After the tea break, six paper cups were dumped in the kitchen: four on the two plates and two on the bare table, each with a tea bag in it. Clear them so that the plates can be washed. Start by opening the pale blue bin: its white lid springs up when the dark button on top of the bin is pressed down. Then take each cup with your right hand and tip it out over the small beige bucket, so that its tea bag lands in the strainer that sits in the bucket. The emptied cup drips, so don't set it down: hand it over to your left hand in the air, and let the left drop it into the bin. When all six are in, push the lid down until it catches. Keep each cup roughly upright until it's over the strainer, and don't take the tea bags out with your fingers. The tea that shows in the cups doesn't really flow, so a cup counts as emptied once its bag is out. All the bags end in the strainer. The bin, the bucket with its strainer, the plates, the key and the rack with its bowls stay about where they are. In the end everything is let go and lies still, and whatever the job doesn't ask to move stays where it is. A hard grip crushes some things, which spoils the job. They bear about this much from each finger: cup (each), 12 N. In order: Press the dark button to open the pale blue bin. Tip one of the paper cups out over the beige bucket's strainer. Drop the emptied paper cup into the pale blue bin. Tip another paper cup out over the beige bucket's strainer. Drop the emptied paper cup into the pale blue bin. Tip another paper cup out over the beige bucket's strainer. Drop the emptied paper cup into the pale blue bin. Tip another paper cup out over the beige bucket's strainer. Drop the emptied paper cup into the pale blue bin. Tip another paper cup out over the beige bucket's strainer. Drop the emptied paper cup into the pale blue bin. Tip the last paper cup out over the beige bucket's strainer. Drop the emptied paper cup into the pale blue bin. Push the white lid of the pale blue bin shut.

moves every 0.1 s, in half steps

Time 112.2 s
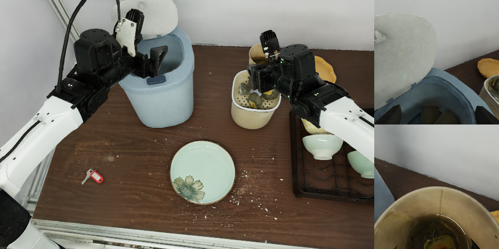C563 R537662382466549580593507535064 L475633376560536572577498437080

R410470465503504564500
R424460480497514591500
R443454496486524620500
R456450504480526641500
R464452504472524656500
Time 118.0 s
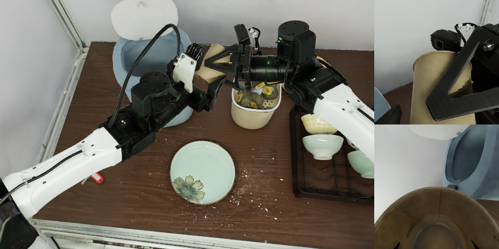C563 R501637359403517517520597516064 L509632351571523567568501427080

hold
hold
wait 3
L500500500500502500477
L500502500500502500477
L500502500500502500485
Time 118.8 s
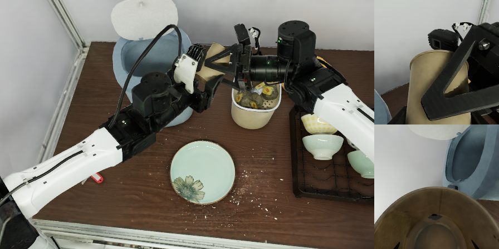C563 R501637359403517517520597516064 L510632350572523566568500426059

L496502502
L496502502
L496502502
R500500500500500500531 L496502502
R500500500500500500531
R500500500500500500522
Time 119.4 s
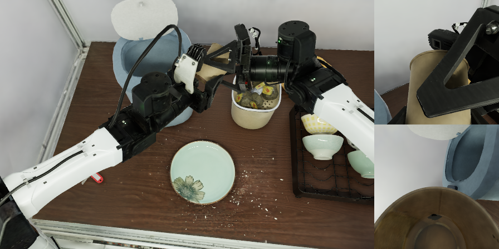C563 R501637359403517517520597516093 L510632350572523566568500426059

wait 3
L491502507500496500500
L482502516
R504500500500498500500 L457504535498492502500
R510500499 L435508553494490505500
R536502514502498498500 L406510568491496509500
R557502526504498496500 L392512567485504514500
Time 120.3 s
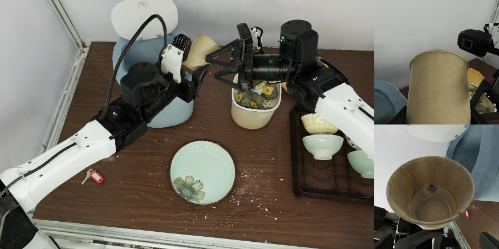C563 R504638361403517518520597516094 L500633360567525570572500431059

R585500546519506486500 L378510561482514516500
R601500560534514476500 L373498551484520516500
R597500562556524460500 L381480536489520509500
R587502562573530444500 L394472525493520507500
R565506546570528439500 L428474507496516504500
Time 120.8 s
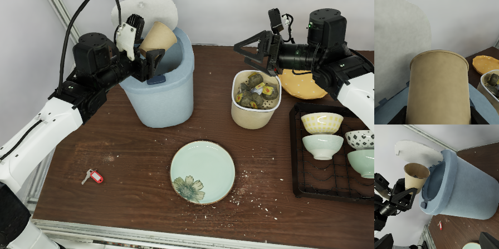C563 R523641374411528535539586531094 L473636376565535567572497431059

R551498531566524439500 L453472497498514502500
R538482514551516453500 L482476486500512502521
R526472503539510466500 L496476482500512502521
R514470495524504479500 L504472479502510502515
R505474489515502488500 L500472482502508500500
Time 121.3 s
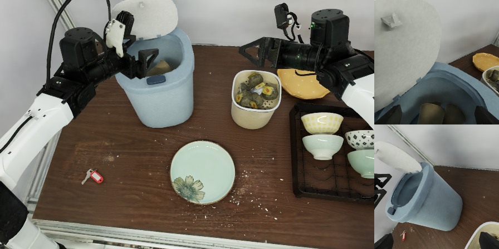C563 R530643379422538550560566545094 L469636377567536564570497429080

R501474488509500493500 L498476484502506500500
R499472486508498495500 L498476484500506500500
R498472484508498497500 L497476486
R499472486506498497500 L495476488
R499472490506498499500 L495480492
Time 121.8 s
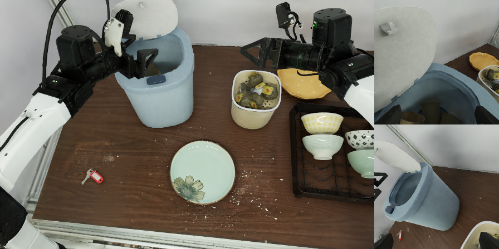C563 R531641378423538551562563546094 L469633375569537562568497427080

R497482494 L498490496
R496492500
R494496503 L500508504
R494498503 L500510504
R494502503 L500508504
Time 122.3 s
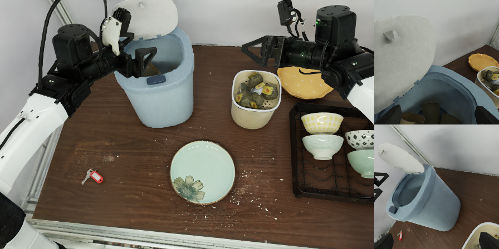C563 R531638377423538552562562547094 L469632374569536563568497426080

R496506502 L500508504
R498508502 L500508504
R498508502 L500508504
R498508504 L500508504
R498508504 L500508504
R498508504 L500508504
R500508504 L492504501498500502460
R498508504 L486502501494502503460
